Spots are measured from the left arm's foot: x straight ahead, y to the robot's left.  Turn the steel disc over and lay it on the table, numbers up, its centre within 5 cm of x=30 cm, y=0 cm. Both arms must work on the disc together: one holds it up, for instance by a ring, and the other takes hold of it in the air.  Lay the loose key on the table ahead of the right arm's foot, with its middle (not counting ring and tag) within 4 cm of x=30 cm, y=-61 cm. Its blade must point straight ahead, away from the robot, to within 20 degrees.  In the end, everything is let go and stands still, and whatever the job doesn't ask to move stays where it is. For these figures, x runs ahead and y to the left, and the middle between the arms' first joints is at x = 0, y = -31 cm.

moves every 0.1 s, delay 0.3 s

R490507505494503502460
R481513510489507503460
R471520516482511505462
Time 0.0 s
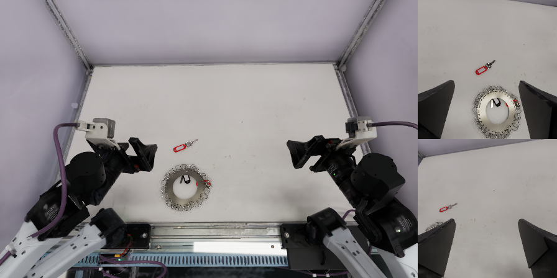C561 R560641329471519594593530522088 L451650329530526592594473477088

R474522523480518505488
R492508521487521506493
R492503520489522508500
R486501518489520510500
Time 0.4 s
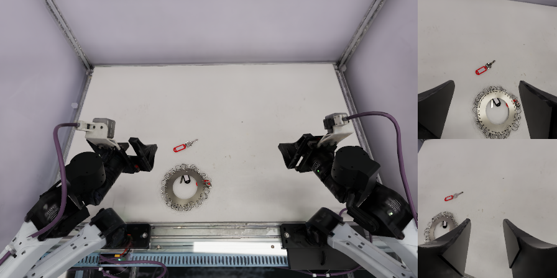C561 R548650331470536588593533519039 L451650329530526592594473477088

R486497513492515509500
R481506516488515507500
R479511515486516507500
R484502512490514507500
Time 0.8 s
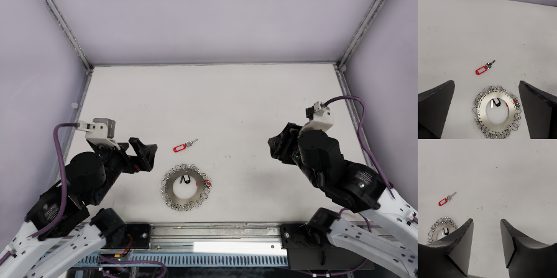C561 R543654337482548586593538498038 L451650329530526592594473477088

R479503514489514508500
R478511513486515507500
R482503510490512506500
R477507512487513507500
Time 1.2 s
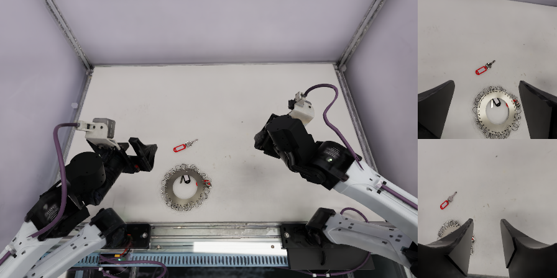C561 R537661341490561579591538482038 L451650329530526592594473477088

R476511510484513507500
R479506508487510507500
R476512509485511507500
R477514508483512507500
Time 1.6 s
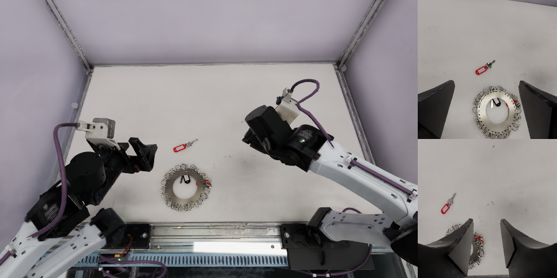C561 R529665346496571571586538466038 L451650329530526592594473477088

R481508509486511506500
R479512511484512506500
R479515509482513505500
R483509507485511505500
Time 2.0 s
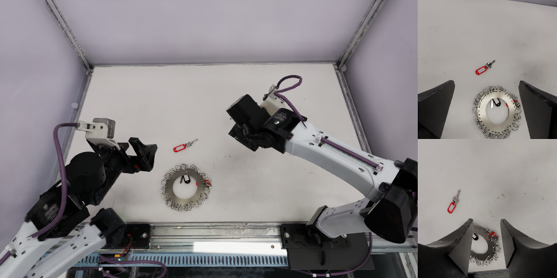C561 R520670350498580559580537453038 L451650329530526592594473477088

R480513508483512505500
R480516506481513505500
R484509507485511504500
R481514508482512504500
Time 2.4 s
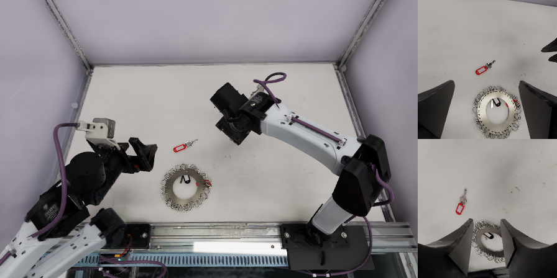C561 R513675353499588547574532441038 L451650329530526592594473477088

R481516505479513503500
R484509505483511503500
R483515505482511503500
R484518501480512502500
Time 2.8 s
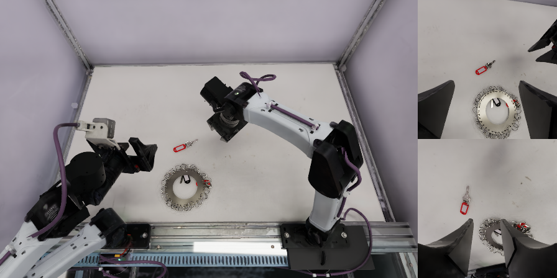C561 R504680357499594533566526430038 L451650329530526592594473477088

R483513504483511502500
R483521505484510501500
R488524499485508499500
R489522501487507499500
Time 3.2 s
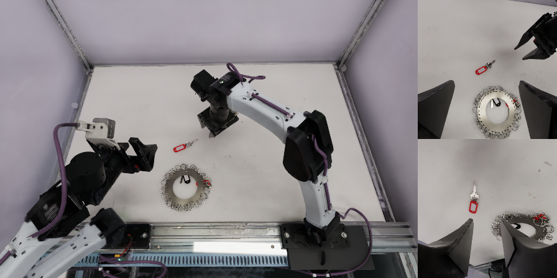C561 R496685361497598521559519422038 L451650329530526592594473477088

R490519502489506499500
R496512499491505498500
R499508497493504498500
R502507496495503498500
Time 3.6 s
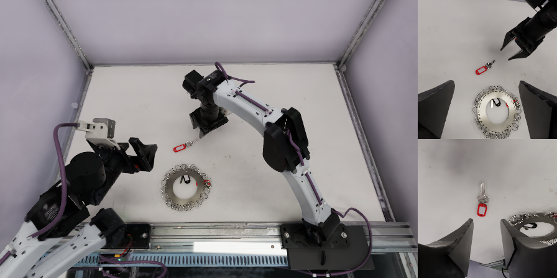C561 R489693364496599511554511417038 L451650329530526592594473477088

R502507497495502498500
R501508497496502497500
R500508498496502497500
R501507497496502497500
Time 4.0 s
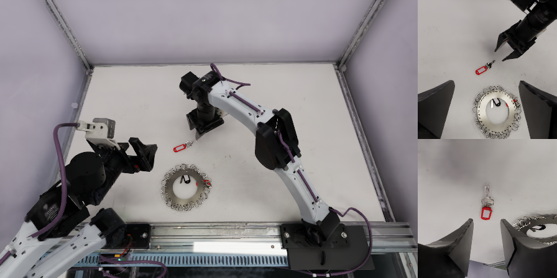C561 R487697366495600507553508415038 L451650329530526592594473477088

R501505496496502497500
R502505495496501497500
R503503494496501497500
R505502494496501497500
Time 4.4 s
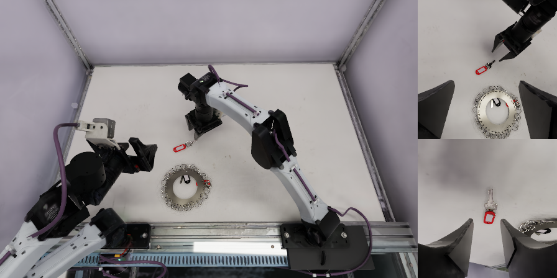C561 R485700367496600506552508415038 L451650329530526592594473477088

R505499493497501498500
R505498493497501498500
R505498493497501498500
R506498493497501498500
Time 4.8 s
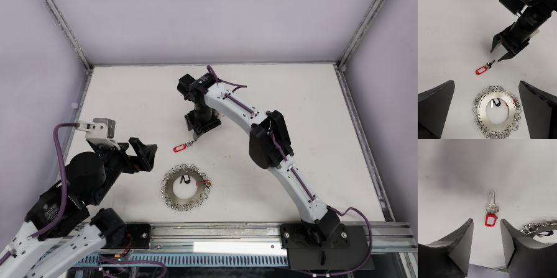C561 R484701367496600506552507415038 L451650329530527592594473477088

R505498494497501498500
R504498495
R502498496
R500497499
R499497501
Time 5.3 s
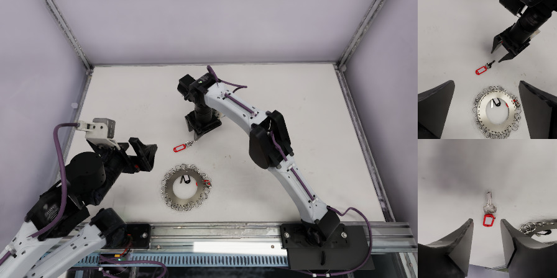C561 R486702366498600503551504414038 L451650329530527592594473477088

R498497502
R498499502
R498499502
hold
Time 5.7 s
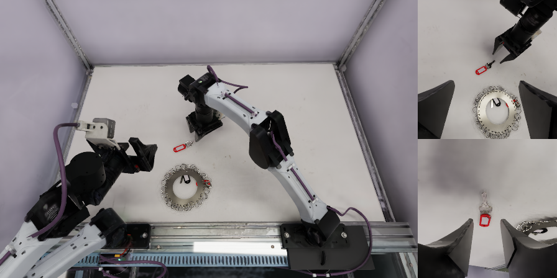C561 R486701365499600502551502414038 L451650329530527592594473477088

hold
R500502500
R501503499
R501503499
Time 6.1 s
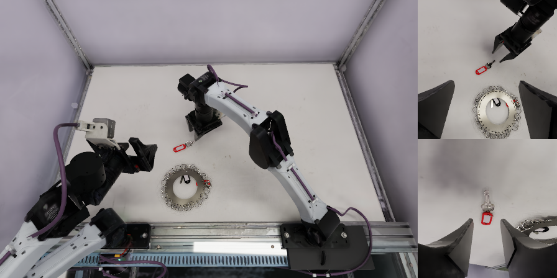C561 R486700366498600503551504414038 L451650329530527592594473477088

R499511500499497499500
R498519500498494498500
R498518500498494498500
R498519500498494498500
R500515499498495499500
R500507499499496500500
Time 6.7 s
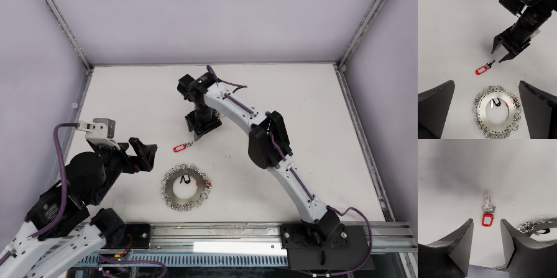C561 R485704367498600502552503415038 L451650329530527592594473477088

R500508499500497500500
R500510499
R500512499
R500511501
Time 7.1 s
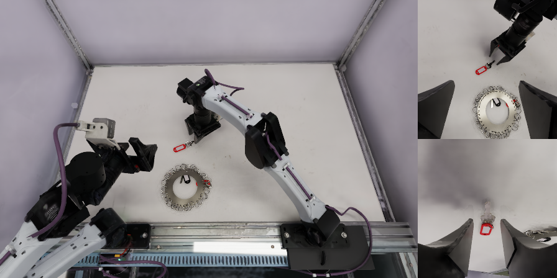C561 R485707366499600501554501416038 L451650329530527592594473477088

R499510502
R499511501
R499507501501497501500
R498502502502497502500
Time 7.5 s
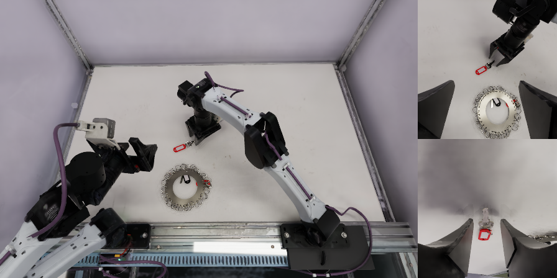C561 R485710366501600500554499416038 L451650329530527592594473477088

R498502502502498502500
R498502502
R498502502
R498502502
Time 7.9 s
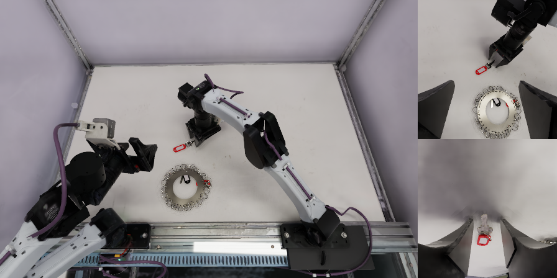C561 R486712366501600499555499416038 L451650329530527592594473477088

R498502502
R498502502
R498502502
R498502502501499501462
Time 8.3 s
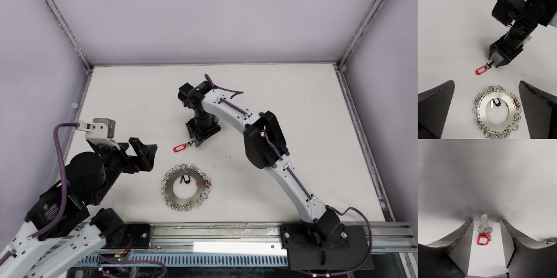C561 R486712366500600500555500416038 L451650329530527592594473477088

R498502502501499501462
R499502502501499501476
R500502501501499500494
R500502501501499500494
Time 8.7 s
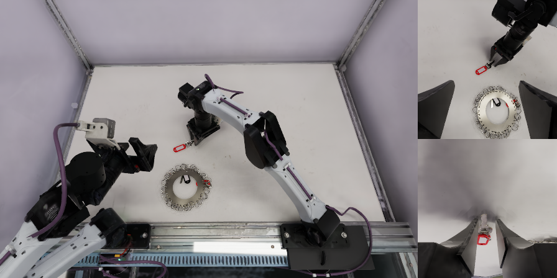C561 R485712366499600500556500417007 L451650329530527592594473477088

R500502501501499500494
R500502502
R500502502
R500502501
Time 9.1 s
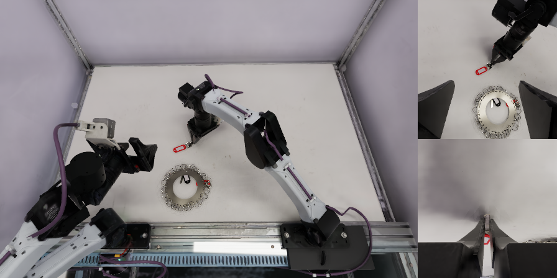C561 R485712366499600500556500417007 L451650329530527592594473477088

R500502501
R500502502
R500502502
R500502502
R500502501
R500502502
R501493501
R502484501
R516478500500495499494
R529473499500491499494
R529473498501491500494
R538470499502490501494
R539468502503488502494
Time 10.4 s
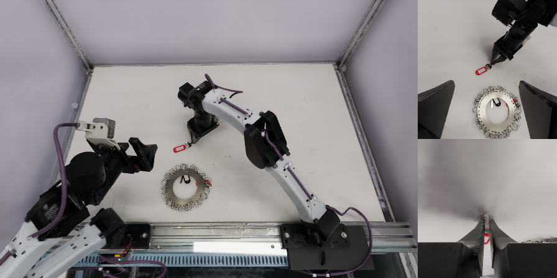C561 R486712365500600499559500419007 L451650329530527592594473477088

R537471501504487503494
R538473501504486503494
R540478498504485503494
R543481496503484503494
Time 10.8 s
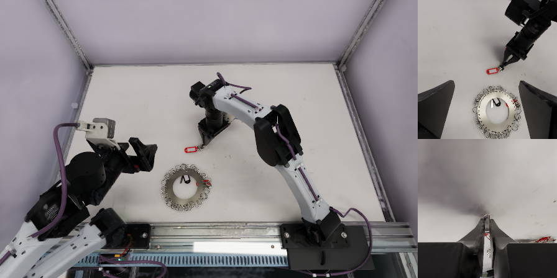C561 R498709362502600497565496424007 L451650329530527592594473477088

R530482499503488503494
R529482500504487504494
R531483499504486504494
R540485493503484503494
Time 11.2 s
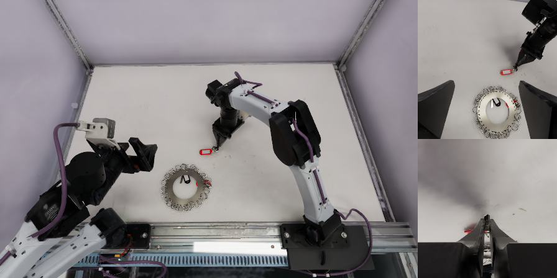C561 R513707360502600496575496434007 L451650329530527592594473477088

R531483498503488503494
R530483500504488503494
R531485498503486503494
R540487493502484503494
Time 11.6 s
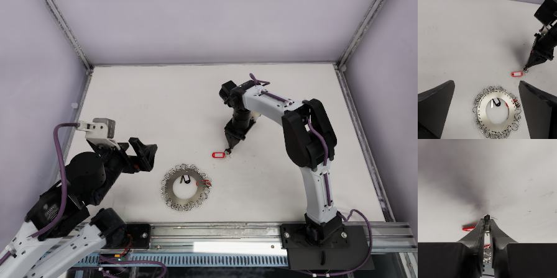C561 R523706357501600497582497443007 L451650329530527592594473477088

R532486496502488503494
R532485498503488503494
R532486497503486503494
R540488493503484502494
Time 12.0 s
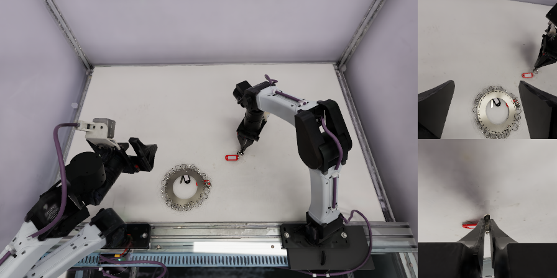C561 R532706355501600497587498451007 L451650329530527592594473477088

R532488496502488502494
R532488497503487502494
R533489498503486502494
R537491495502485502494
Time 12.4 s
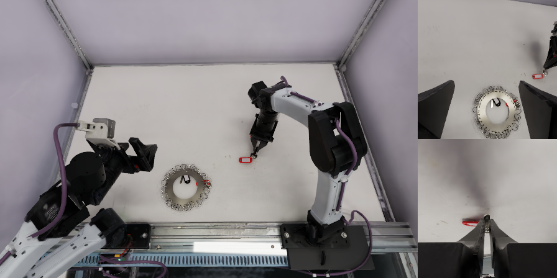C561 R545705353500600497592499462007 L451650329530527592594473477088

R544490497502485502494
R545491499502484502494
R534491500503486502494
R535493500502486501494
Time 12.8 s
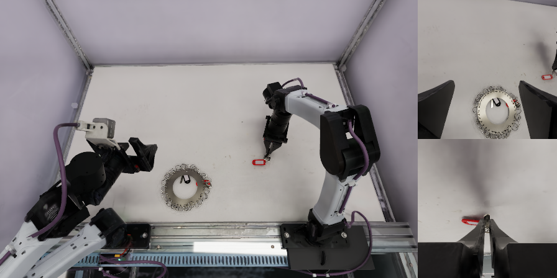C561 R556705351499600497596500472007 L451650329530527592594473477088

R537493501503485501494
R533493501502487501494
R533496506502488501494
R527497511503488501494
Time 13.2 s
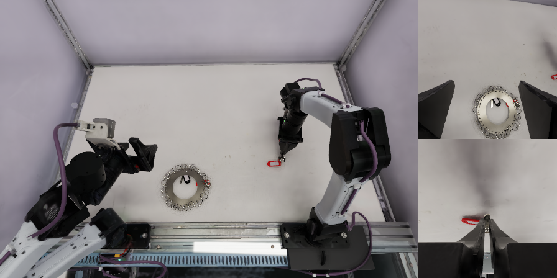C561 R567706351499600497599500484007 L451650329530527592594473477088

R520497511502489501494
R513501516502492501494
R506503519501494501494
R502504521501496501494
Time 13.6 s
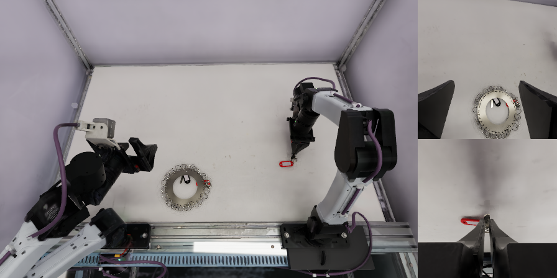C561 R575706351499600498600501492007 L451650329530527592594473477088

R502502519502497501494
R502501516
R501502513
R501502512
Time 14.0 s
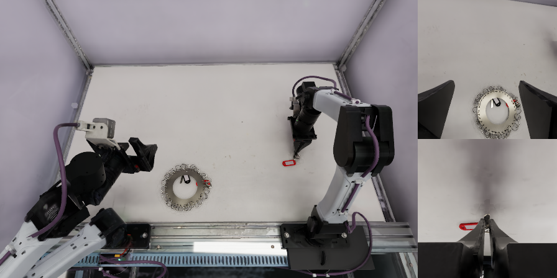C561 R577709355499600497600501498007 L451650329530527592594473477088

R501503511
R501504510
R501503509
R501501508
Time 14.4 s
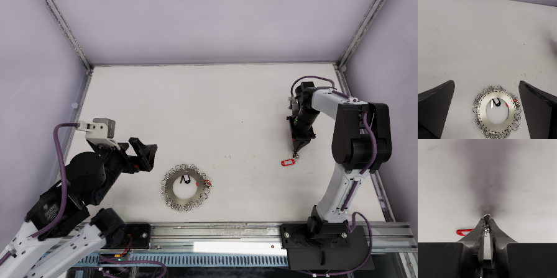C561 R577711356499600498600501499007 L451650329530527592594473477088

R501499506
R501498505
R501498505
R501498505
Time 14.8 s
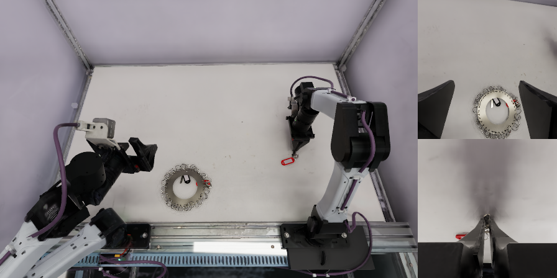C561 R577712357499600499600501499007 L451650328530527592594473477088

R501498505
R501498504
R500499502
hold
hold
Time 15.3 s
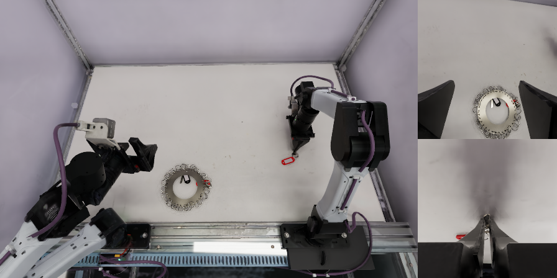C561 R578712358499600499600501499007 L451650328530527592594473477088

hold
hold
hold
hold
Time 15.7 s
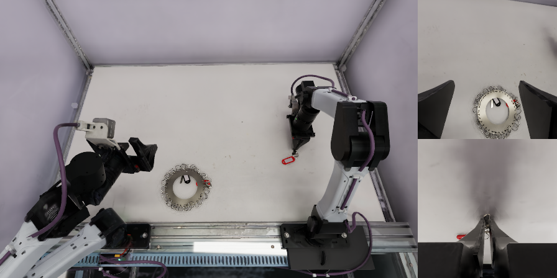C561 R578712358498600499600502499007 L451650328530527592594473477088

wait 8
R500499500500500500514 L502508501494503504460
R500499500500500500508 L504516501488506507460
R500498500500500500523 L506524501483509511468
R500498500500500500514 L508524500481512513495
R500486500500500500511 L510521497481515512500
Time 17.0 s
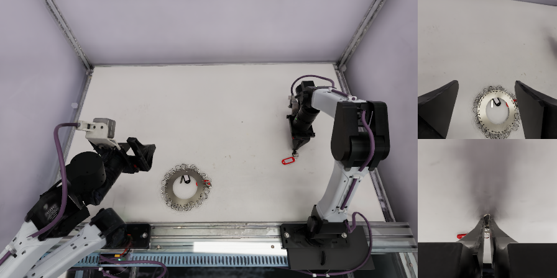C561 R578712358498600499600502499017 L451652329530531590594474478050

R500474500 L510520496481516512500
R495461498506498500500 L509519496481516512500
R491453495511496501500 L509519496482516511500
R491458493511496501500 L506512496487513508500
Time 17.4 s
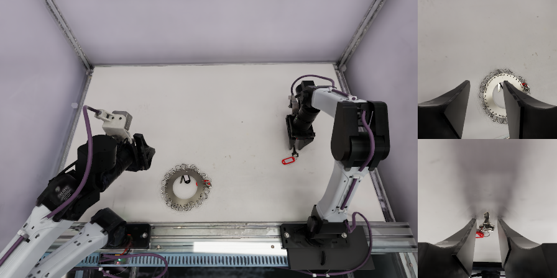C561 R578710358498600498600502499030 L453661330531553579595481475046

R486466488514494501540 L505512497487512508500
R482478484516492502540 L505512497486512509500
R478484481518490502540 L506513499484513510500
R477479489524490503520 L506517500482514511500
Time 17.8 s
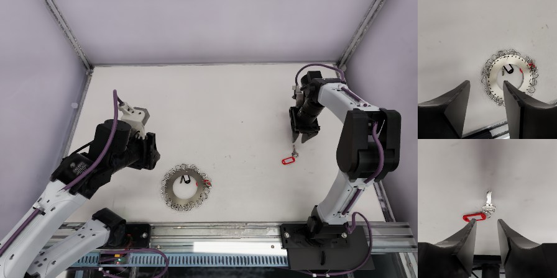C561 R577696359497599510600503501042 L455669330533571562593486467046

R477477498528490503515 L505521498481514512500
R477478500529490503505 L504520497481514512500
R477480500528490503500 L504517497482514511500
R477480501528490503500 L505518498482514511500
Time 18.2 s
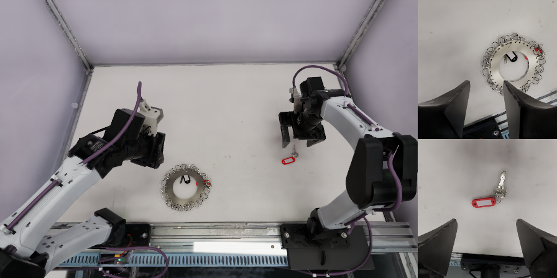C561 R571691351494597525599503510087 L457676330529585543591490460046

R479481503527492503500 L506523497483513510500
R482483504524493502500 L505524496485512508500
R486485506521495501500 L505521495487511506500
R490489508517497501500 L505513496491509503500
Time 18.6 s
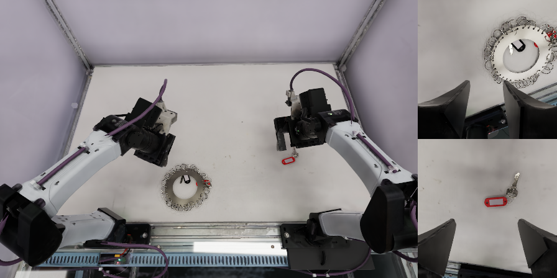C561 R564685347487588546598503521087 L458683332521595524588492453046

R495494509512499500500 L505508498495507501500
R498496510509501500500 L505505499497505500500
R500498510507501499500 L505505500498504499500
R500499509506501499500 L505507500498504499500
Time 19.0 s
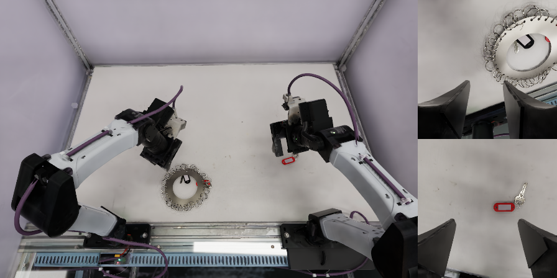C561 R560682346482581556596502527087 L459691331516598511585492448046

R500499508506501499500 L505508499498504499500
R500499508506501499500 L504509498498504499500
R499499507505501500500 L504510496498504500500
R499497506504500500500 L502510495497503500500
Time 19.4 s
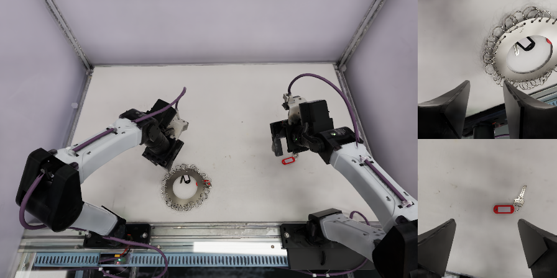C561 R560682347483580558596502527087 L460693332516598511585492447046

R499496505503500500500 L501508493497503500500
R500497503 L499506493497502500500
L499504493497502500500
L498504493497502500500
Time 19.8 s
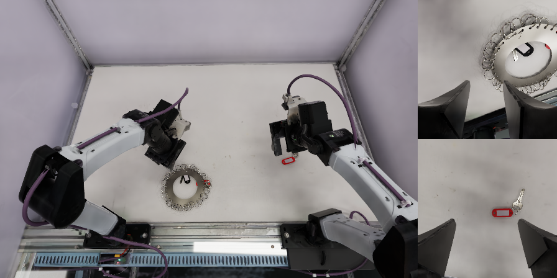C561 R560682348483578561596500526087 L461695333516598511584492446046

L498504492496502500500
L498503493497502501500
L499502494497502501500
L499501495
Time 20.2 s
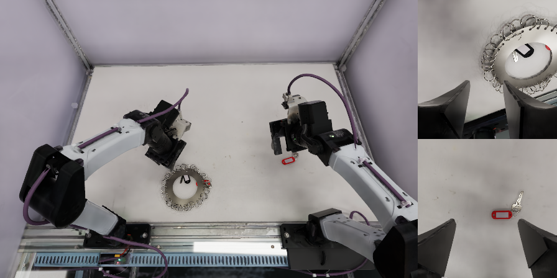C561 R560681349483577561596500526087 L461695332516598511584492446046

L498501496
L499500497
L499500498
hold
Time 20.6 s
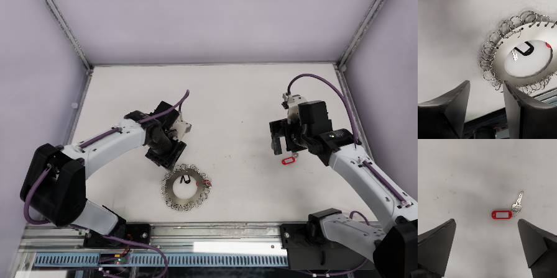C561 R560681349483577561596500526087 L461696332516598509583491445046

hold
hold
hold
L503510501
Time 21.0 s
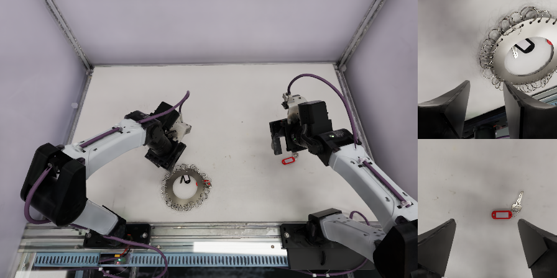C561 R560681349483577561596500526087 L461696331516598508583491445046

L505519501501500500500
L505520501
L504520503
L505516507504499499500
L505512508504498499500
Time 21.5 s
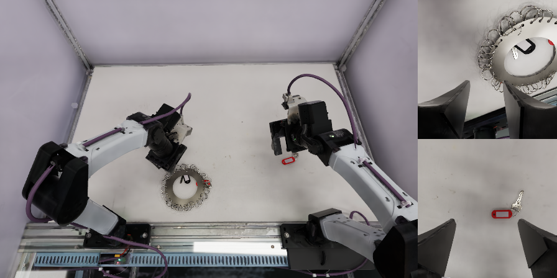C561 R560682348484578561596500526087 L461700329514599505582491443046

L504512507504498499500
L503512508504498499500
L501512507503498499500
L501509507503498499500
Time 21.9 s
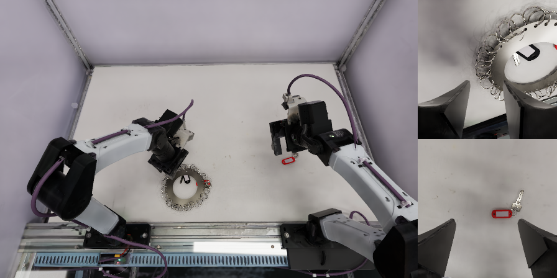C561 R560681348484578561596500526087 L462704329515599505581491443046

L501508507503498499500
L502508506503498499500
L502510506503498500500
L501511505502498500500
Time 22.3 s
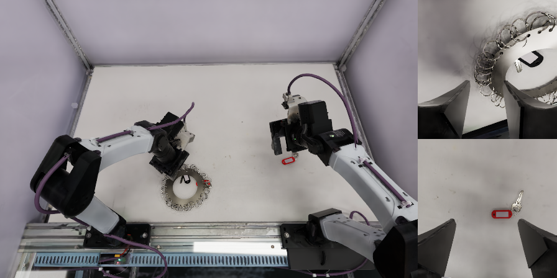C561 R560681349484578561596500526087 L462707329515599506581491443046

L501508505503498500500
L501504506503497499500
L500503506503498500500
L500503506503498500500
